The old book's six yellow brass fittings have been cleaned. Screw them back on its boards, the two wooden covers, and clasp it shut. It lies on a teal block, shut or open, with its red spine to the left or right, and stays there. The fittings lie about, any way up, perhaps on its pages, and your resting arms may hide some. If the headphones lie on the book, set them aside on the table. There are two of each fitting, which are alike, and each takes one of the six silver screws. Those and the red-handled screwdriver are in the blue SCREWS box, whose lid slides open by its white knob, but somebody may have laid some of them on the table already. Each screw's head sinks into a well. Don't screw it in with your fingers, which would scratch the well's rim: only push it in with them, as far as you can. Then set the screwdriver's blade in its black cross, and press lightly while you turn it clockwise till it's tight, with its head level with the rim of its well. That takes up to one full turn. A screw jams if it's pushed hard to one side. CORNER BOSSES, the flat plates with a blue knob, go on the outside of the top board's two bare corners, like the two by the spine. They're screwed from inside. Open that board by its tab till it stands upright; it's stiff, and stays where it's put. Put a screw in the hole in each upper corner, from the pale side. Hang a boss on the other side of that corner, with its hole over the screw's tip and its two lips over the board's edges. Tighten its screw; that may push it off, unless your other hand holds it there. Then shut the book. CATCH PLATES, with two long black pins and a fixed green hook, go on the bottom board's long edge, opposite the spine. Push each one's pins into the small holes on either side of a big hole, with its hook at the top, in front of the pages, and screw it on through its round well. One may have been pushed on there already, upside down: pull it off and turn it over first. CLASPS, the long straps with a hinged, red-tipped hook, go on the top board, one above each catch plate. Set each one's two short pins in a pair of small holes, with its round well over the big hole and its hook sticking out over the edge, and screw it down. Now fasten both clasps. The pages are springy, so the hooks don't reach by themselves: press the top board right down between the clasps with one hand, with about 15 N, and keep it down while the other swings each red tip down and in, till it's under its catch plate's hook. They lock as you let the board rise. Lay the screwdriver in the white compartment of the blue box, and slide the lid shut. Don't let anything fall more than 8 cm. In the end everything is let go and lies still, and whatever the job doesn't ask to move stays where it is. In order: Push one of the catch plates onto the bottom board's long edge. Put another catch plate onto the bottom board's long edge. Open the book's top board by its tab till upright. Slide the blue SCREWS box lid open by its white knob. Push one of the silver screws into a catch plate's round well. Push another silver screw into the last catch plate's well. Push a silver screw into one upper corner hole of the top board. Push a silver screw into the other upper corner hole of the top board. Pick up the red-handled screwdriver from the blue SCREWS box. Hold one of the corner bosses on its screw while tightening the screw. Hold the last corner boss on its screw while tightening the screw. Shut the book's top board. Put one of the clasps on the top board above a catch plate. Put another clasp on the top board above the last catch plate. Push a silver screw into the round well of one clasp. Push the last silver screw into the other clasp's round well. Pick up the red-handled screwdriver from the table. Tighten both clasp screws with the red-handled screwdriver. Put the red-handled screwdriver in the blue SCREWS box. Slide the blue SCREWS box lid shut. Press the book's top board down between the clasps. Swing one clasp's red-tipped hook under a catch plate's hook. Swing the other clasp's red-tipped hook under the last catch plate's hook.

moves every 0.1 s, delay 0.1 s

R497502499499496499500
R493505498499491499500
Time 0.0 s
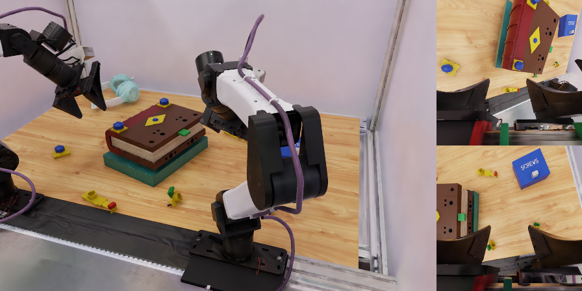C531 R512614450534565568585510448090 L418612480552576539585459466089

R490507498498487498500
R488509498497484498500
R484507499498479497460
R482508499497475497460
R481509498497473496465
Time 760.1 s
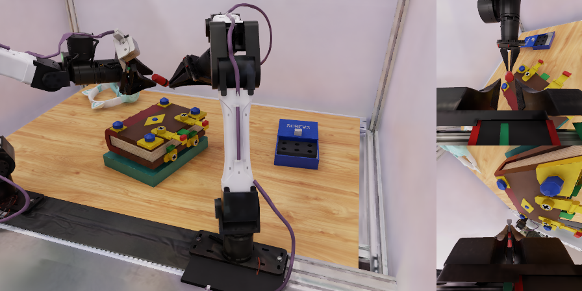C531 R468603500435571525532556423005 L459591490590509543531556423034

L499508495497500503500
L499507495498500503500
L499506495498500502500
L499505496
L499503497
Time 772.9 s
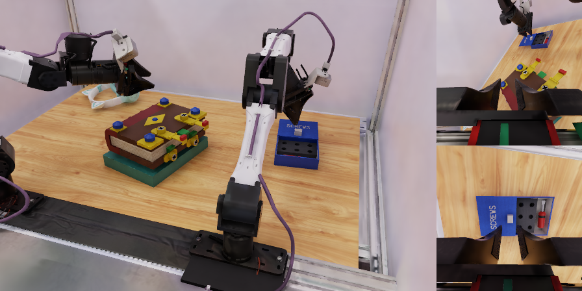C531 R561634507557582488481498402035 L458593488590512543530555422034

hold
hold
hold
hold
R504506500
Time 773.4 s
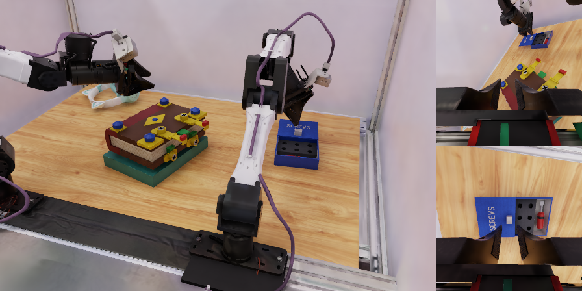C531 R561634507557581487481498402035 L458593488590512543530555422034

R507511498501501500500
R509515497
R509507499503500500500
R510494504507500499500
R510488506508500498500
R508492504507500499500
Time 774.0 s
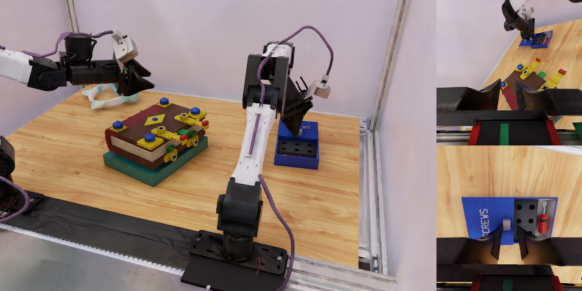C531 R562643505556581483480493402035 L458593488590512543530555422034

R506494504505500499500
R506496503505500499500
R506497503504500499500
R505497502503500500500
R505497501
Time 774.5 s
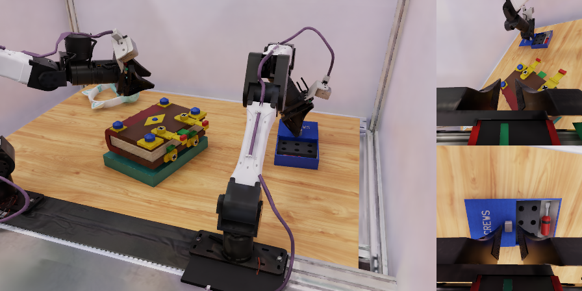C531 R563643506557581486480497402035 L458593488590512543530555422034

R504497500
R504497500
R504497499
R504497499
R503497499
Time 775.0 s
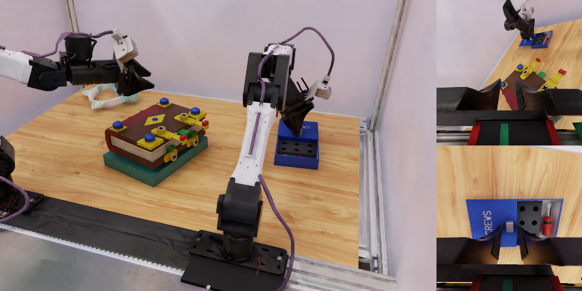C531 R563643507557581486480498402035 L458593488590512543530555422034

R503497499
R502497499
R500497499
R498497500
R497497501
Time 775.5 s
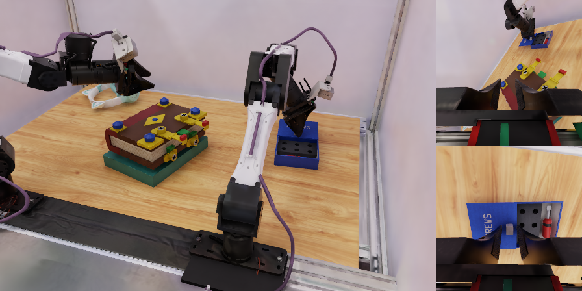C531 R565643506557581486479498402035 L458593488590512543530555422034

R497497501
R497497501
R497497501
R497497501
R497497501
R498497501
R498497501
R499497501
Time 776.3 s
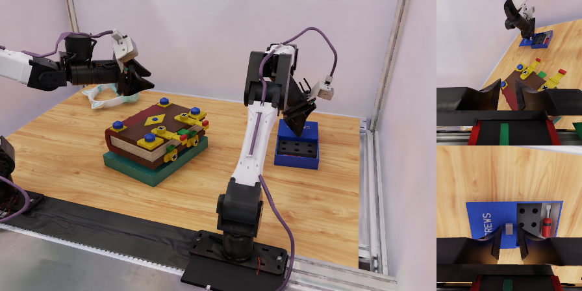C531 R564643506556581486480498402035 L458593488590512543530555422034

R499497501
R500498502
R500498502
R500498502
R501499502
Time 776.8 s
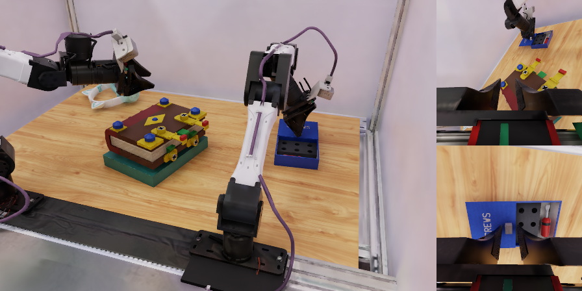C531 R564643506556582486480498402035 L458593488590512543530555422034

R501499501
hold
hold
hold
R500502500500500499464
R500502500500500499464
